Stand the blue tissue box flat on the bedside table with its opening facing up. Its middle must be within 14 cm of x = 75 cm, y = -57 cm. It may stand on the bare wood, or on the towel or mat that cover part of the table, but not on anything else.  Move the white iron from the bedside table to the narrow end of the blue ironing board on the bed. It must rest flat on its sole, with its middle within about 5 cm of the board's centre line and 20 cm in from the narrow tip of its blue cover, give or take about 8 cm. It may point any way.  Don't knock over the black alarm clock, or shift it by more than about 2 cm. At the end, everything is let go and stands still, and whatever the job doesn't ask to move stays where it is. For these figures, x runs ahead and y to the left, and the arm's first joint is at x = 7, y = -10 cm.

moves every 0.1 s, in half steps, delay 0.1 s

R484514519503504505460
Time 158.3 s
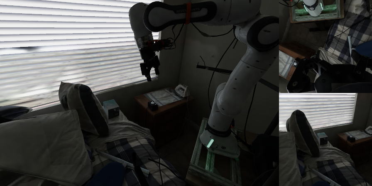C529 R526570418528596492446509416087e623508400

R466528539505506507460
R455542557508510510460
R448550570508512510462
R446552573510514510472
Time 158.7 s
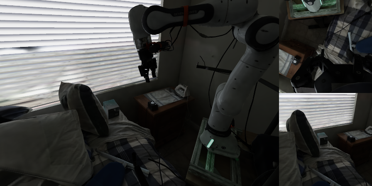C529 R520575425522597494443508418052e620508402

R446550571510514510481
R446548569510516510490
R448546570512516510500
R448546570512514510500
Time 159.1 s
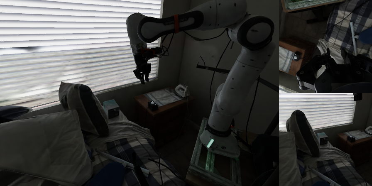C529 R511583434516599497438508422038e615508405

R448546570512514510500
R448546570510514510500
R446546569510514510500
R446546571510516512500
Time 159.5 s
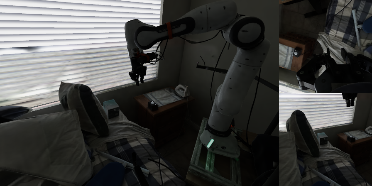C529 R504589443511599500434507426038e611509408

R446546571512516512500
R446546571512514510500
R446546571512514510500
R444546571510514510500
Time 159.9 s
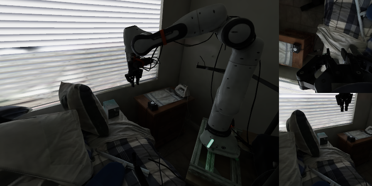C529 R496597454504600505428506431038e605510412

R442544571510514512500
R442544573510514512500
R439542574510516510500
R438542574510516510500
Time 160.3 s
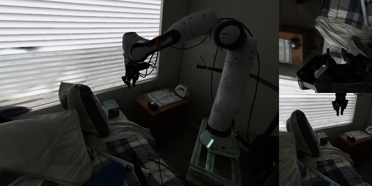C529 R488605463498600510424505435038e599512416

R436542574510514510500
R434544573510514510500
R434544573510514510500
R432546571510512510500
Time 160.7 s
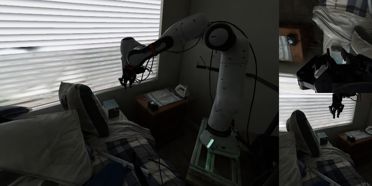C529 R481611471494599514420503440038e593515420

R430546570510512510500
R430548568510512510500
R428550568512510510500
R427552564512510510500
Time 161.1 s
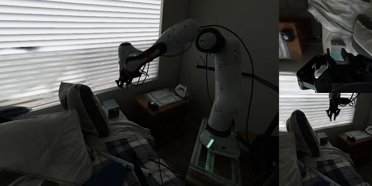C529 R472619481488597519417501444038e585521426

R426552561512510510500
R424554557511508508500
R422554557511508508500
R421556554513506508500
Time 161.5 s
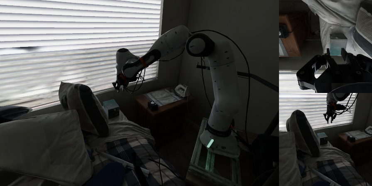C529 R464627487485596523416500446038e578527430

R419558552513506508500
R418560548513504506500
R416560546513504506500
R434542537511502504500
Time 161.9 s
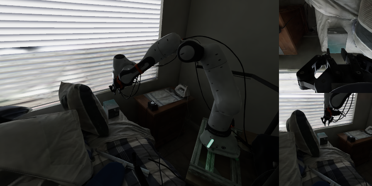C529 R453637493482594528415499447038e570536433

R439538535509502504500
R443532534509502504500
R445528535509502504500
R456522528509502504500
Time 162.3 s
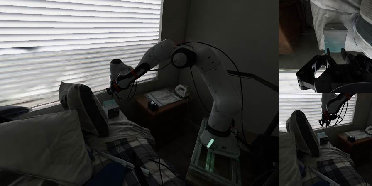C529 R448642496480593531415499447038e565543435

R461520525509502504500
R465518522508502503500
R467516522508504503500
R470514521508504503500
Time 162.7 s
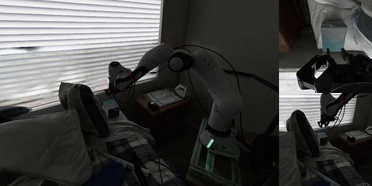C529 R444645498479592532415499447038e561548436

R472512519508502501500
R474512518508502501500
R474510518506502501500
R476510518506502501500
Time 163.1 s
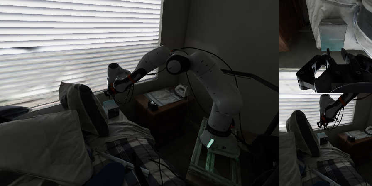C529 R441647499478592534415499447038e560551436

R481508517506502501500
R485504516506502501500
R488502512
R490498510
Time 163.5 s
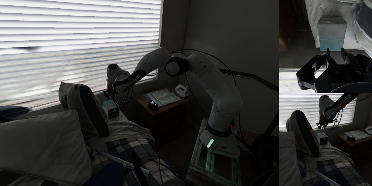C529 R440648500478591534415499447038e559553436

R492498509
R492498509
R493498507
R495500505
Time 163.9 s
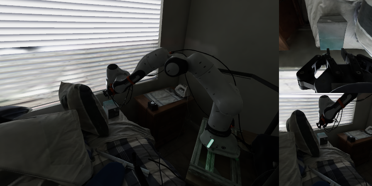C529 R439648501478591536415500448038e558554436

R497502504
hold
hold
hold
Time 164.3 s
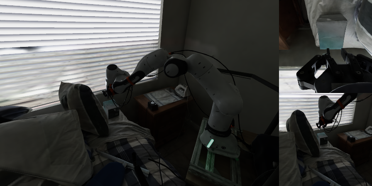C529 R439648502478590536415500448038e558555436

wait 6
R507522497
R511544494498498500500
R514566492498496500500
R516578491498494502500
R511560494499494504500
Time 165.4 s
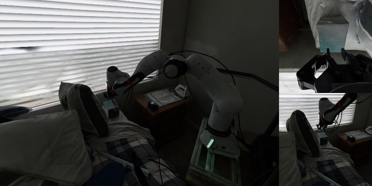C529 R440655501479591536415501447038e557556436

R509554496
R507544497
R507540497
R504532499
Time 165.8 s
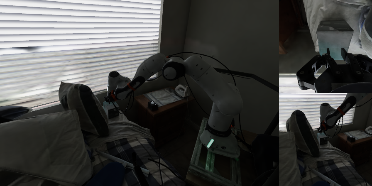C529 R441663500478591535416501446038e556559437

R502528498
R500524500
R498522500
R496522501
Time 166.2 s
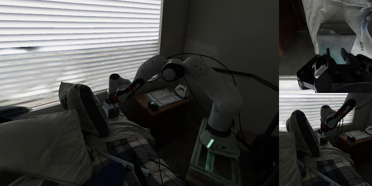C529 R441667500478591535416500446038e556561437

R496522501
R493522503
R491518502
R491516502
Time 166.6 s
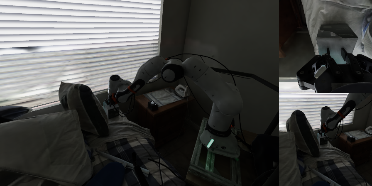C529 R442668500478591535416500446038e555562438

R491516502
R491516502
R491516502
R493516503
R493516503
R493516503
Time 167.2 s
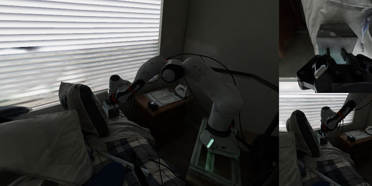C529 R441668500477591535416500445038e555562437

R493516503
R493516503
R495516503
R495516503
R496516501
R496516501
R506512487
R517508473
R528508456
R541510443
R554512431
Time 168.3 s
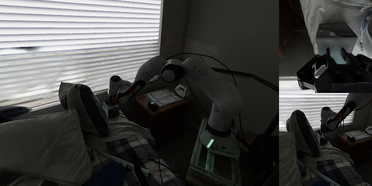C529 R441668499475590537416499445038e555560436

R561512422494498497500
R568516417495498495500
R570518417495498495500
R572522420495498495500
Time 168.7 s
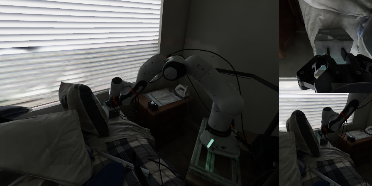C529 R446669490475589537417499445038e556554432

R571524422495500495500
R571526426494500497500
R570524430494500497500
R570522432
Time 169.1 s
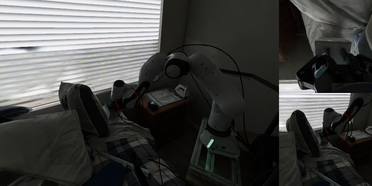C529 R451672481475590536417499444038e557550427

R569516433
R569504437
R566488439
R560458440493500495500
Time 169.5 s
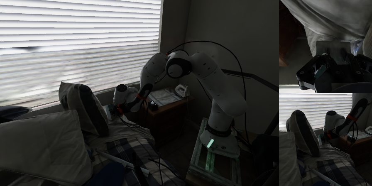C529 R457676473476591535417500444038e558546424

R556434439488498490500
R545408453482498487515
R539394466480496486515
R528390491480496486512
